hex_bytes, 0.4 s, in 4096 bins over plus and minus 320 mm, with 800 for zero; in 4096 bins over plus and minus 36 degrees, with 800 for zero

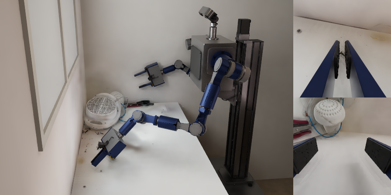R -59 672 2185, -93 35 -8, -34 -94 -6, 86. L -247 817 1332, -67 70 -24, -34 0 94, 8. Camera 858, 0 34 94, 100 0 0

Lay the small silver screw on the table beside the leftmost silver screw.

8008008008008008000007E180081E7FF8017FFFC0
